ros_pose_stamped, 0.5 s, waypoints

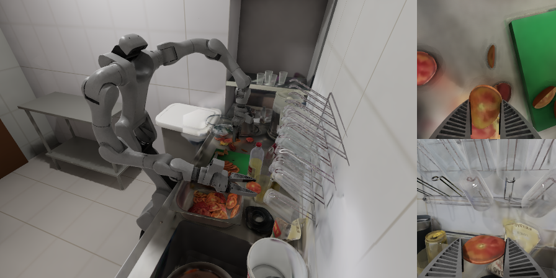R 627 -168 213, 96 22 -19, 22 -98 1, 68. L 429 387 64, -3 -12 -99, -24 -96 12, 48. Camera 656 -802 878, -28 77 -56, 94 34 0
right_pose: {position: {x: 0.6275, y: -0.1684, z: 0.2129}, orientation: {x: -0.766, y: -0.089, z: -0.633, w: 0.067}}
right_gripper: {position: 0.0683}
left_pose: {position: {x: 0.4287, y: 0.3872, z: 0.0641}, orientation: {x: 0.991, y: -0.121, z: -0.010, w: 0.061}}
left_gripper: {position: 0.0476}

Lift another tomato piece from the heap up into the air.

right_pose: {position: {x: 0.6546, y: -0.2214, z: 0.2116}, orientation: {x: -0.771, y: -0.055, z: -0.632, w: 0.046}}
right_gripper: {position: 0.0622}
left_pose: {position: {x: 0.4065, y: 0.3578, z: 0.1648}, orientation: {x: 0.986, y: -0.166, z: -0.004, w: 0.023}}
left_gripper: {position: 0.0458}
